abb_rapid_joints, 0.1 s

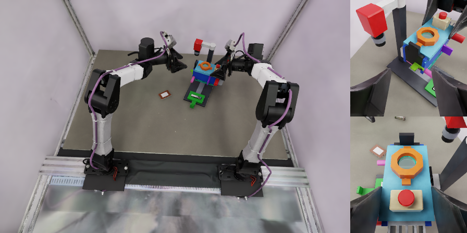R joints -3 110 86 -19 -66 -41, 471 -184 191, 34 90 -27, 93 -35 -2, 73. L joints -21 120 89 25 50 3, 490 -21 215, 32 -94 -9, -94 -33 4, 65. Camera -192 -1 869, 49 1 -87, 4 -100 2
T_ROB_R: MoveAbsJ [-3.0,110.3,86.1,-18.8,-66.4,-40.6], vmax, fine, tool0;
T_ROB_R: g_MoveTo 73.4;
T_ROB_L: MoveAbsJ [-21.2,120.4,88.7,24.5,49.5,3.3], vmax, fine, tool0;
T_ROB_L: g_MoveTo 64.7;

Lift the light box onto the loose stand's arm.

T_ROB_R: MoveAbsJ [-3.0,110.3,85.4,-17.5,-65.8,-39.8], vmax, fine, tool0;
T_ROB_R: g_MoveTo 59.9;
T_ROB_L: g_MoveTo 64.2;
